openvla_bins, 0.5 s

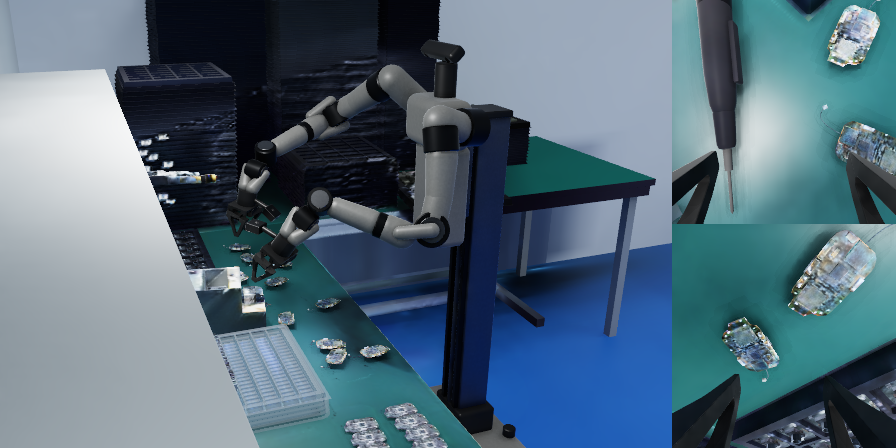R -284 18 2121, -20 89 41, -41 30 -86, 53. L -189 126 1849, -53 69 50, 41 -30 86, 82. Camera 829, 0 -94 -34

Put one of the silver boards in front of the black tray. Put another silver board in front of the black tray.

135 128 110 128 180 148 154 164 140 83 128 76 110 236
